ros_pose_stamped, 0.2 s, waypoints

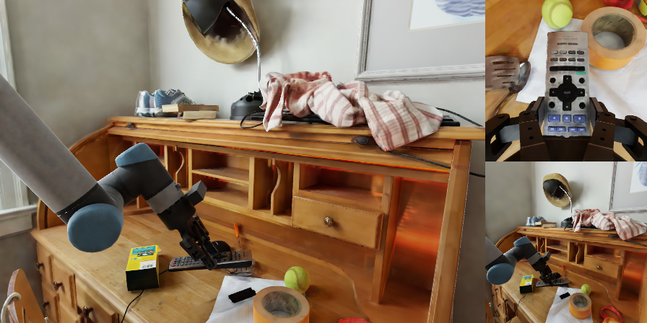R 579 -230 113, 37 -43 -82, -76 -65 0, 47. Camera 153 -654 442, 78 61 -17, 62 -79 1
pose: {position: {x: 0.5788, y: -0.2299, z: 0.1132}, orientation: {x: 0.868, y: -0.398, z: 0.270, w: 0.125}}
gripper: {position: 0.0466}

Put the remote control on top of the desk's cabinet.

pose: {position: {x: 0.5781, y: -0.2286, z: 0.1165}, orientation: {x: 0.868, y: -0.397, z: 0.271, w: 0.126}}
gripper: {position: 0.0065}
